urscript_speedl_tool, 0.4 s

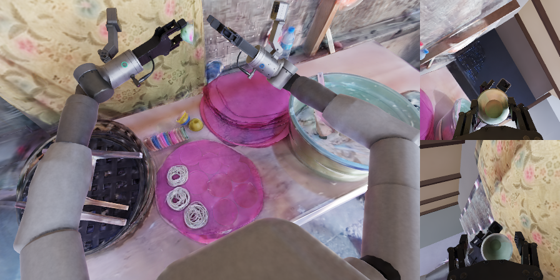R 8 281 548, -82 -56 10, -12 34 93, 72. L -74 301 543, 79 -19 59, 12 -88 -45, 47. Camera 711, 0 83 56, 100 0 0

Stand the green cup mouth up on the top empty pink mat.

speedl(in_tool([0.000, 0.000, 0.000, 0.00, 0.00, 0.00]), a=5) # right
rq_move(0) # right
speedl(in_tool([0.005, 0.028, 0.014, -0.11, 0.05, -0.06]), a=5) # left
rq_move(113) # left
